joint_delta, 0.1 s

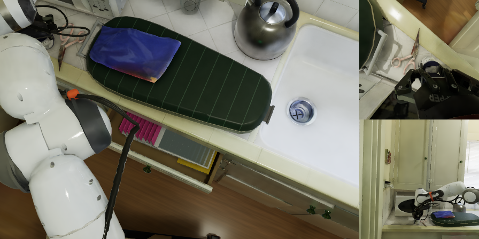R joints 31 63 4 -52 -5 116 16, 669 429 40, 1 0 -100, -31 95 0, 50. Camera 171 -82 997, 28 3 -96, 12 -99 0

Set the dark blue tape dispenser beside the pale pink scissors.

R499498501498501494499460
